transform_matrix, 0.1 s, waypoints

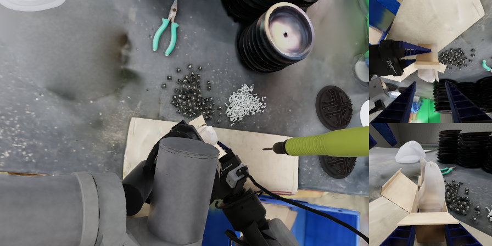R 350 -27 43, 81 57 -14, 58 -82 0, 42. L 326 15 149, 29 -37 -88, 76 65 -2, 55. Camera 268 233 698, 17 -31 -93, 7 -94 33
right matrix: 0.116 0.576 0.809 0.350 0.079 -0.817 0.571 -0.027 0.990 -0.002 -0.140 0.043; gripper: 0.042
left matrix: -0.586 0.756 0.293 0.326 0.660 0.655 -0.368 0.015 -0.470 -0.022 -0.882 0.149; gripper: 0.055

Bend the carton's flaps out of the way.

right matrix: 0.110 0.572 0.813 0.350 0.077 -0.820 0.567 -0.026 0.991 0.000 -0.135 0.052; gripper: 0.036
left matrix: -0.589 0.753 0.292 0.326 0.660 0.657 -0.364 0.015 -0.467 -0.022 -0.884 0.149
